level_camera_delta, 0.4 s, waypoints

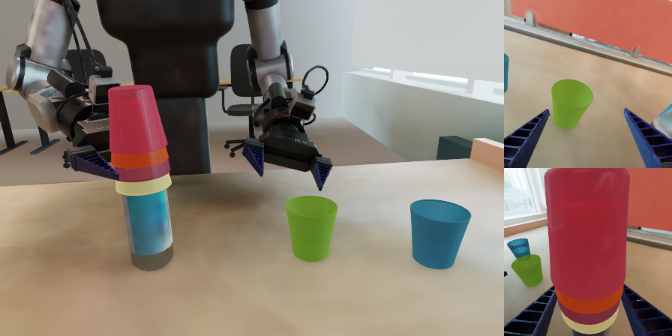R -165 154 486, 69 14 -71, -72 0 -69, 77. L 60 206 561, 1 16 -99, -95 -30 -6, 102. Camera 311, -1 31 95, 100 3 0

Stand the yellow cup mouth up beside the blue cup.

R500489500500501500473 L488488505497502521501
